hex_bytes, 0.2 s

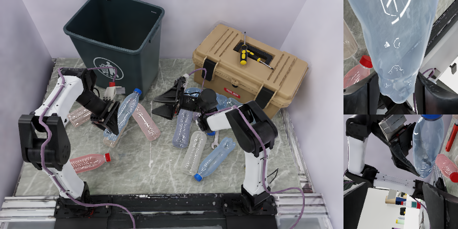R -35 748 495, -98 -14 14, -13 99 4, 82. L -193 802 415, 60 78 -17, 69 -61 -39, 45. Camera 957, 2 85 52, 100 -3 0

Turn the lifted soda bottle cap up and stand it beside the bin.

7FC7FC8057F17F780714085A8C384A73B821794FDC
